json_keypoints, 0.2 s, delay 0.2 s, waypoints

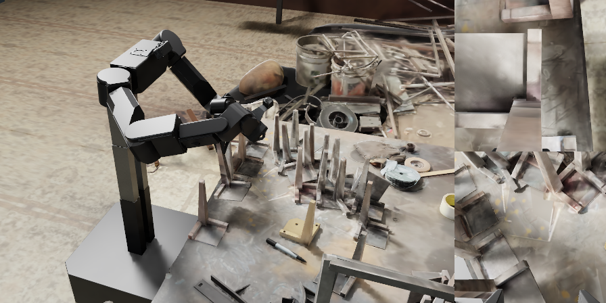R 561 -252 407, 17 68 -71, 85 -47 -25, 39. L 383 -125 213, 20 -53 -83, -97 2 -25, 20. Camera 923 -1520 1234, -29 77 -56, 94 35 0
{"right": {"points": [540.6, -333.4, 492.6, 536.2, -238.0, 414.2, 585.9, -265.9, 399.6]}, "left": {"points": [358.3, -61.7, 312.0, 363.1, -124.6, 207.9, 402.2, -125.2, 218.0]}}

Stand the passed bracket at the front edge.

{"right": {"points": [540.0, -332.8, 494.0, 535.8, -237.6, 415.1, 586.3, -266.6, 400.3]}, "left": {"points": [366.5, -92.1, 286.6, 364.3, -143.9, 177.9, 384.3, -143.5, 179.1]}}
